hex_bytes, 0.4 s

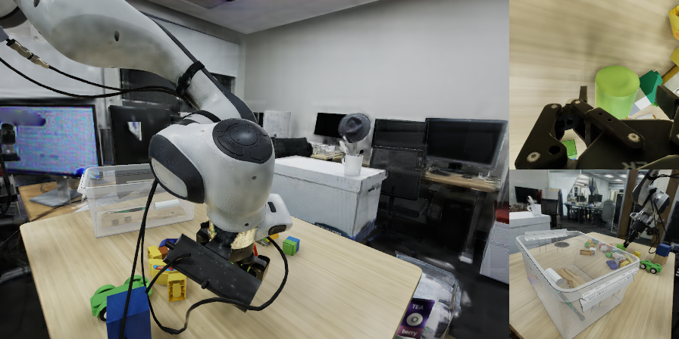R -35 330 444, -7 87 49, -89 -27 36, 81. Camera 371, 1 24 97, 100 -5 0

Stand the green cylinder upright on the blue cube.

807805839800800800133
